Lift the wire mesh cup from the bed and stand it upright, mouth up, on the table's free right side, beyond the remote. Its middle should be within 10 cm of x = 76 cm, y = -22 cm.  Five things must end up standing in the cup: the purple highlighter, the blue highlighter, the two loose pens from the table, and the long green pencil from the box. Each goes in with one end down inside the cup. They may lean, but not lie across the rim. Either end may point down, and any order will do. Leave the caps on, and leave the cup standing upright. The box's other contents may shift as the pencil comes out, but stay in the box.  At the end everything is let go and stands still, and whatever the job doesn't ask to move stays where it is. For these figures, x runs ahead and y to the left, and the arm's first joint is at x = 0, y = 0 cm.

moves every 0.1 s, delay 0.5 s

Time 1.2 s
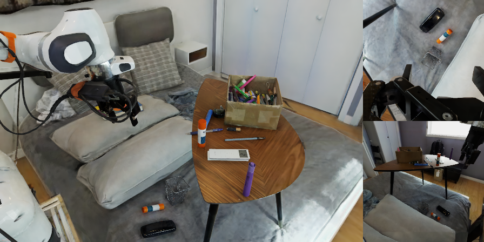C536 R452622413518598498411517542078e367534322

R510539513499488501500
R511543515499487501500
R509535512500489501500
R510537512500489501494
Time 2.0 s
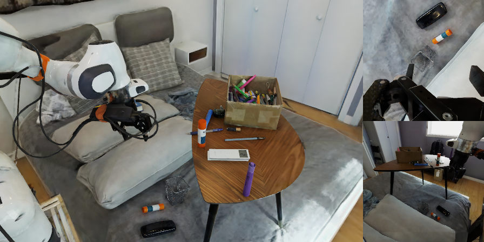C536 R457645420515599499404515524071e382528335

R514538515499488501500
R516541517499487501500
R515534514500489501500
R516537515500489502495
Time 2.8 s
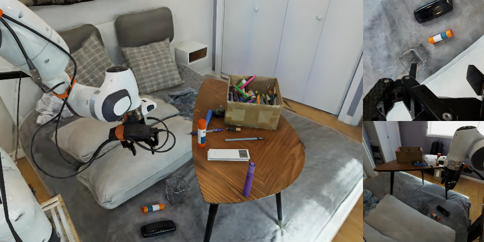C536 R461667426513599500401513503065e401528352

R517539516500489501500
R518543517500487501500
R515536514500489501500
R516538515500489501494
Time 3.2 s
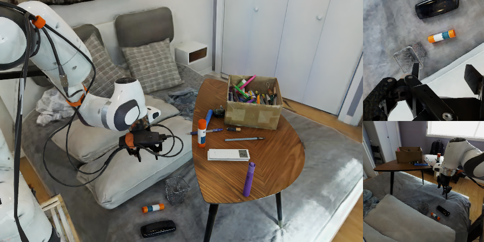C536 R463678429511599500401511493060e411531362

R516540516500488501494
R517544518500487501500
R515536515500489501500
R515538516500489501500
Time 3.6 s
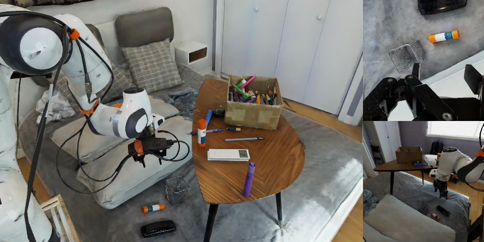C536 R466689433509600500402509483059e421537370

R516540516500488500500
R517544518500487500500
R515537515500489500500
R514539516500489500495
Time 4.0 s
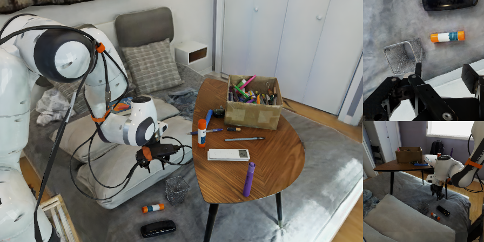C536 R469700436507600499404507474053e430544377

R515539517500488500495
R515539517500487500500
R514534515500489500500
R513530513500490500500
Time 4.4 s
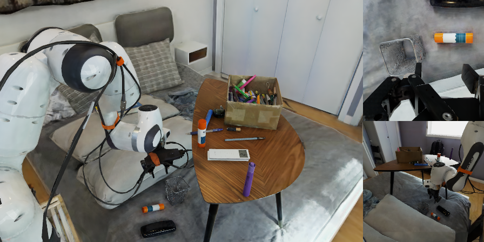C536 R472711439505600499407505464053e437553383

R512525511500492500500
R511521510501493499500
R510517508500493499500
R509514506500494499500
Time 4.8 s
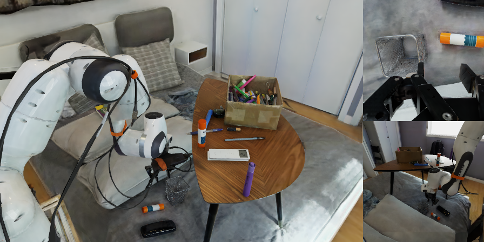C536 R474722443504600498411503455048e443562388

R509511506500495499500
R508507504500496499500
R507507503500496499500
R507507503500496500500
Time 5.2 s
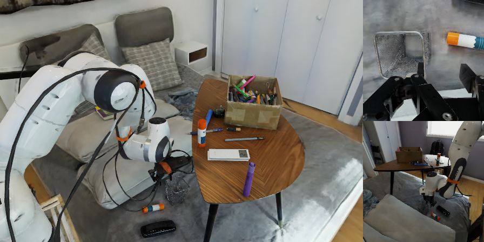C536 R476730445503600498414502449048e446570391

R507508503500495500500
R506506502500496500500
R505504501500497500500
R504502500
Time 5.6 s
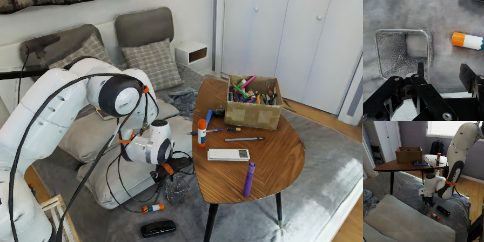C536 R477733447503600498415502447048e447574392

R504500500
R504499500
R503499499
hold
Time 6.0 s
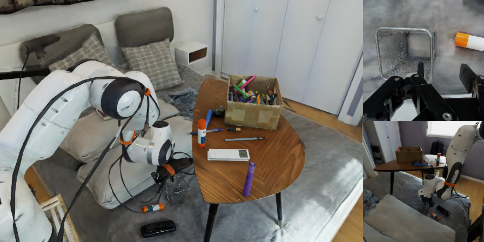C536 R477735448503600498416502445048e448576393

hold
hold
hold
hold
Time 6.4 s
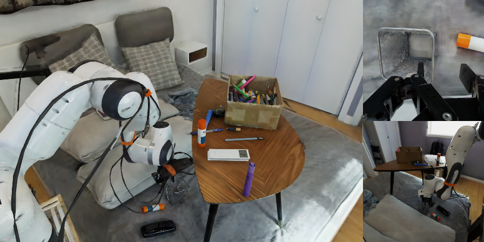C536 R478736448503600499417502444048e448576393

hold
hold
hold
R501505501
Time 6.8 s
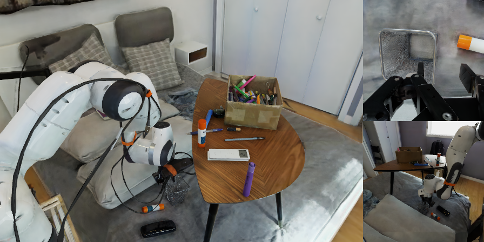C536 R479736448503600499418502443048e449576393

R502509503499500501500
R503519506498500502492
R505528509497501504492
R504532508497501504492
R503533507498501504500
R502530505499501504500
R501525504499501503500
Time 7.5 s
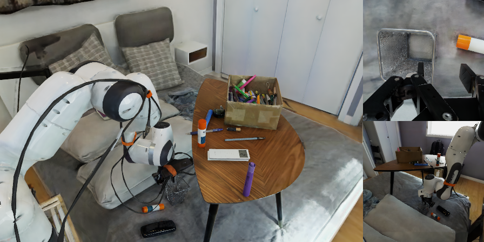C536 R478737448503600498418501443047e449578393

R501518504500502503500
R500512504
R500507504
R499503503
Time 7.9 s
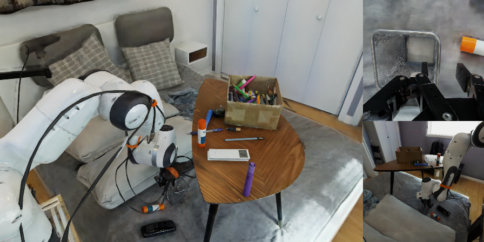C536 R479744448499600494418496443039e452585394

R499501503500501501462
R499501502500501501462
R498501502500501501465
R499501501500500501475
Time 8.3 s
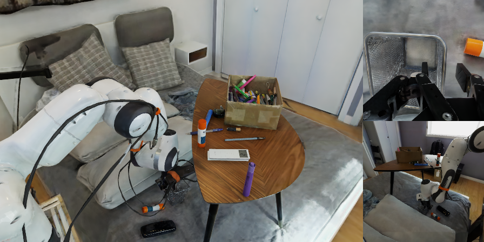C536 R479749449498600494418494444038e454590394

R499501501500500500484
R499501500499500500494
hold
hold
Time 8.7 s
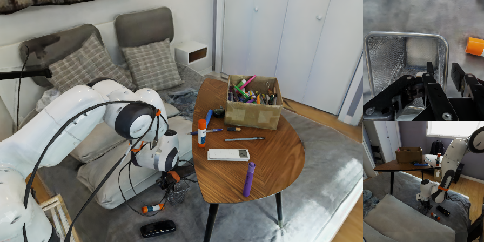C536 R480750449497600494417494444021e454591394

hold
hold
hold
hold
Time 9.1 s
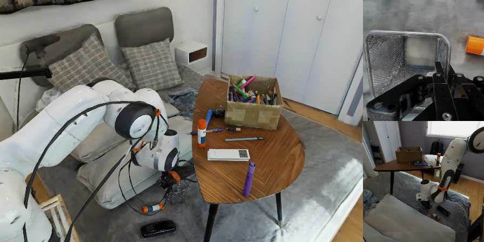C536 R479750449496600494417493444004e454591394

hold
R499496498501500499497
R498491497502500498497
R494476494503500495497
R489461491505501493497
R484441488506505491497
R481424486505508491497
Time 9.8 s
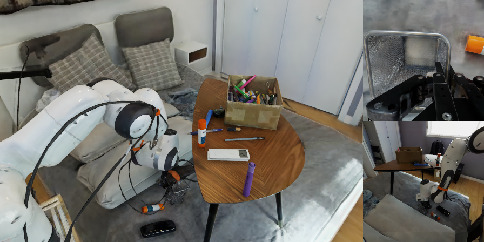C536 R479750450496600493417493444004e453590394

R478411485503514493497
R482427486502512495497
R481424486501516497497
R480423484500520498497
R477417484499524499497
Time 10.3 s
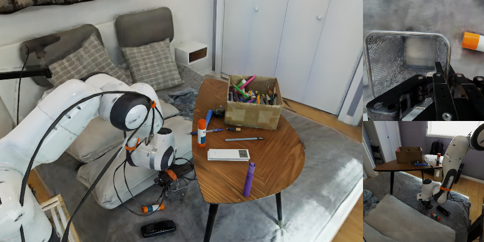C536 R477744449501600497416499445004e450584395

R480433486499518499497
R479429486499518499497
R479427486498520500497
R480419486498522500497
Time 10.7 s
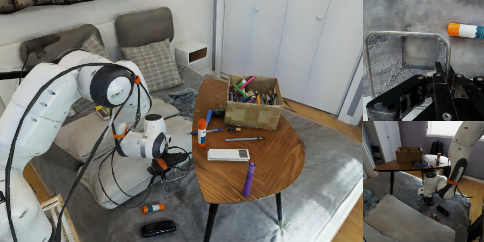C536 R473725449505600499410504456004e441567393

R483411487499522499497
R488430487500516498497
R492430485500515498497
R494429484499516498497
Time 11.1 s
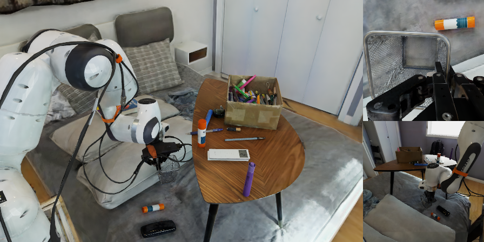C536 R468707448505600497404504473004e433552386

R497422486499517498497
R500414488500517497497
R504410490500516496497
R507410491500515496497
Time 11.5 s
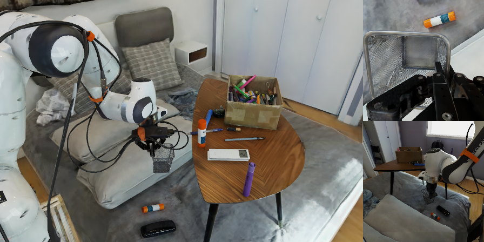C536 R464687448503600494400503491004e422541377

R511411492500514496497
R513414493500513496497
R515415494500513496497
R516416495500513496497
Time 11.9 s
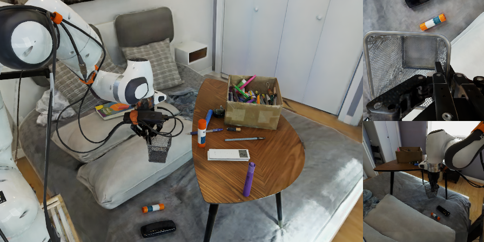C536 R462667447502600493400503505004e413533367

R518417495500513496497
R520417495500513496497
R527420492500514496497
R533422489500514496497
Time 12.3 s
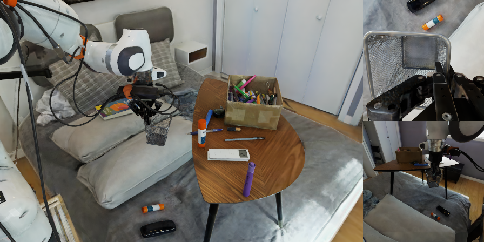C536 R464641447503600492401504516004e404529357

R544429483500515496497
R553435478499515496497
R556450475499514496497
R557465476498512496497
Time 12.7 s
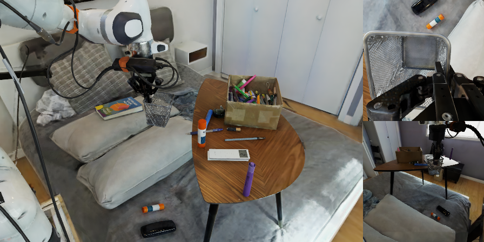C536 R467617447504600492403506525004e400527353

R557476477498511496497
R546486482497508497497
R547490480497507497497
R549492477497506496497
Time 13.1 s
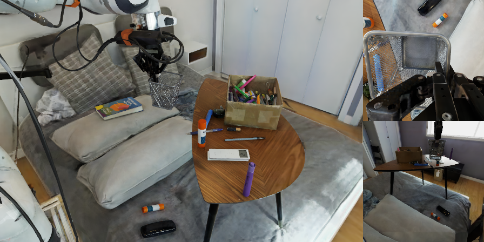C536 R476597443505600493407507535004e401527352

R554492473497506496497
R546493475497505496497
R547494474497505496497
R548496473497505496497
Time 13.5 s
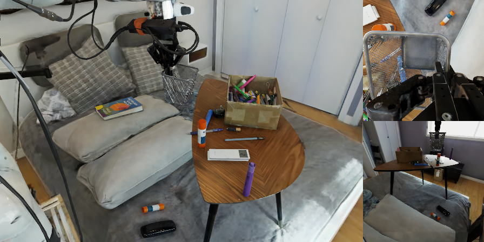C536 R488590438504600493410507544004e405528353

R553497471497505496497
R546497474497504496497
R547498474497504496497
R549498473497504496497
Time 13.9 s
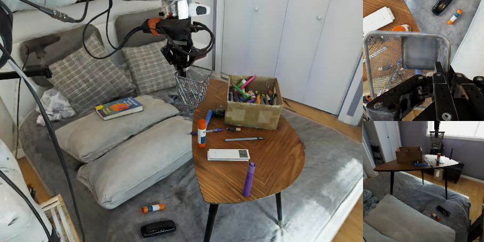C536 R499589433505600493412507548004e409529355

R553497471497505496497
R546497474497504496497
R548497473497504496497
R550498472497505496497
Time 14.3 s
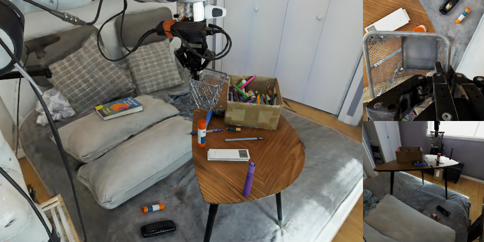C536 R509589428505600493414508551004e414530356

R554498470497505496497
R546497473497504497497
R547499473497504497497
R548501473497504497497
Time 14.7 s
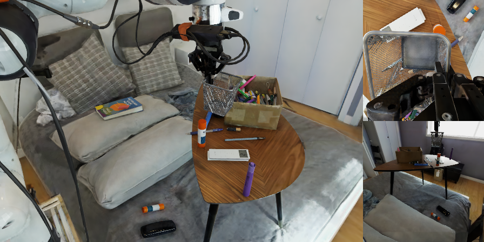C536 R520590423505600492416509554004e419532358

R552502470497505497497
R545501473497504497497
R546504474497504497497
R547507475497504497497
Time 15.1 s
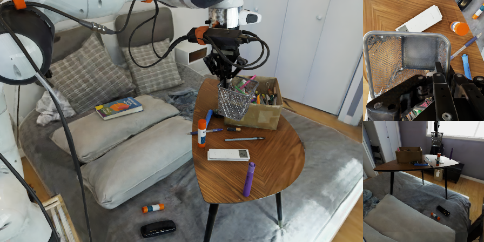C536 R531591417506600492418509556004e425535360

R551510473497504498497
R543508476497504498497
R543514478498503498497
R542519480498502498497
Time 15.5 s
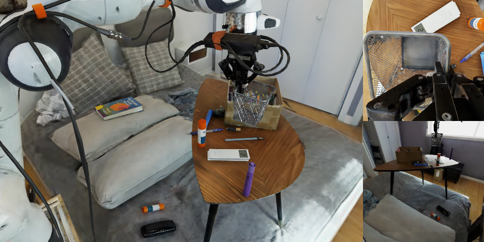C536 R542593413507599492420510559004e432539361

R544524481498502498497
R538519483499502498497
R535521485499502497497
R531521486499502497497
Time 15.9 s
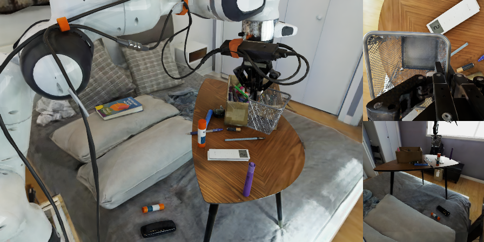C536 R552597409507599491421511560004e440544363

R529520487500502496497
R527518487500501496497
R523510487500501496497
R519508487500501496497
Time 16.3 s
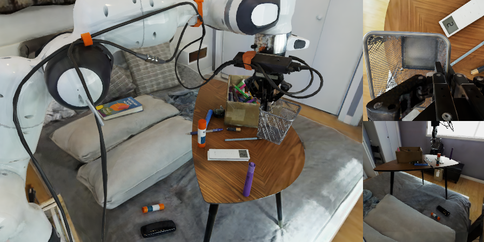C536 R560605406505599489421511561004e447550365

R517506488500502496497
R515506488500502496497
R514507488500502496497
R513508487500502497497
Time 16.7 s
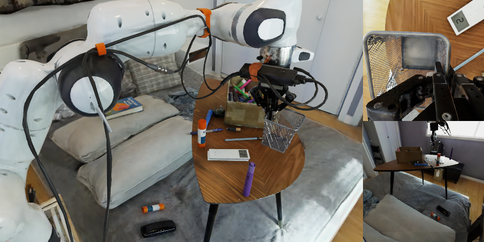C536 R564613406505599489421511561004e451554366

R512506486500502497497
R511507486500502497497
R511507486500502497497
R510505487500502497497
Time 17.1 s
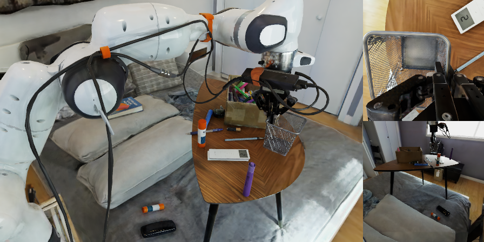C536 R566615406506599489421511560004e452555366

R510502487500502497497
R509500487500502496497
R509499487500502496497
R509499487500502497497
